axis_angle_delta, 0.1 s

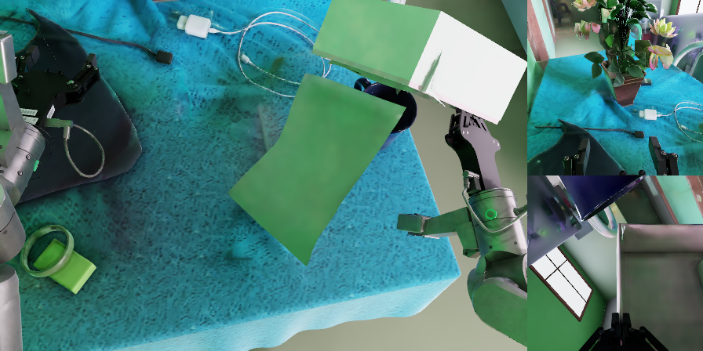R 530 -326 216, 100 5 0, -4 83 56, 3. L 576 228 251, 95 -14 -26, -15 -99 1, 70. Camera 149 3 852, 39 -6 -92, -2 -100 5

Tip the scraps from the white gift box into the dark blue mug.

right position: -0.6 0.3 -1.0; rotation: -0.56 -0.81 0.18 2.6; gripper: 0.0
